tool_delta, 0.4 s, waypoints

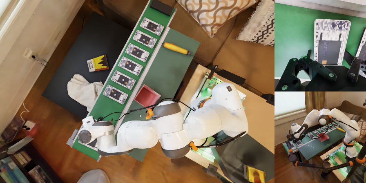R -264 1152 -136, -1 100 1, -38 1 -93, 89. Camera 1407, 0 100 10, 100 0 0

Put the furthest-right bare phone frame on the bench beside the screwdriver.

R497502491499502502501
